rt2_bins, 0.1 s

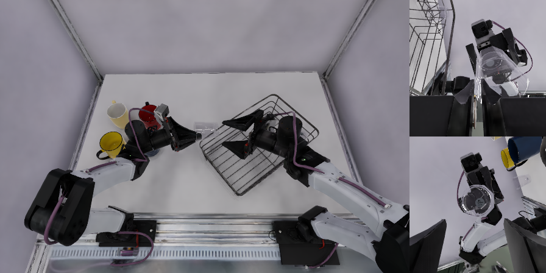R 247 -37 263, 54 82 -21, -37 0 -93, 76. L 259 56 229, 40 -92 -2, -1 -2 100, 7. Camera -113 13 858, 50 3 -86, 1 -100 -3

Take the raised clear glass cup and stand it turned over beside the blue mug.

0 131 119 127 117 135 121 30 126 138 126 141 126 131 255
